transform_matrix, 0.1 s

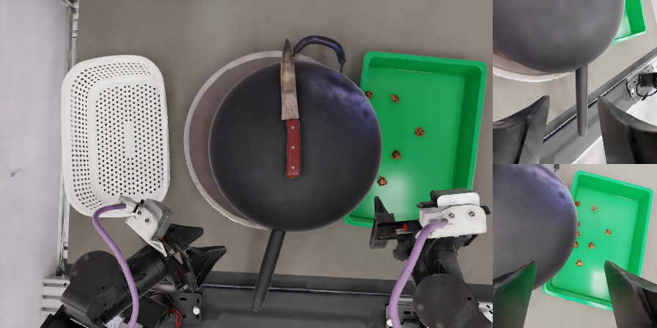R 275 -169 284, 87 9 -49, 13 -99 5, 78. L 199 143 251, 53 -65 -55, -41 -76 50, 55. Camera 301 3 857, 4 12 -99, 2 -99 -12
right matrix: 0.483 0.129 0.866 0.275 0.105 -0.990 0.090 -0.169 0.870 0.048 -0.491 0.284; gripper: 0.078
left matrix: 0.743 -0.414 0.526 0.199 0.034 -0.762 -0.647 0.143 0.668 0.499 -0.552 0.251; gripper: 0.055

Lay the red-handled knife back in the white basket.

right matrix: 0.630 0.219 0.745 0.234 0.152 -0.976 0.158 -0.211 0.762 0.014 -0.648 0.262; gripper: 0.086
left matrix: 0.620 -0.248 0.744 0.272 0.059 -0.931 -0.360 0.143 0.783 0.266 -0.563 0.298; gripper: 0.045
